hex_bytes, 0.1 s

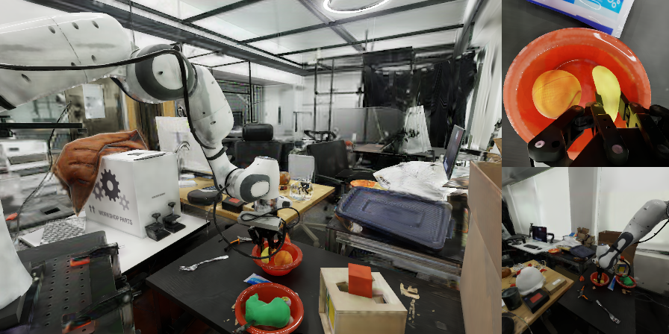R 45 488 776, -1 100 0, -91 -1 41, 25. Camera 536, 0 22 98, 100 2 0

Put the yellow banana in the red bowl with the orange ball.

80C8087F57F4802801F3D
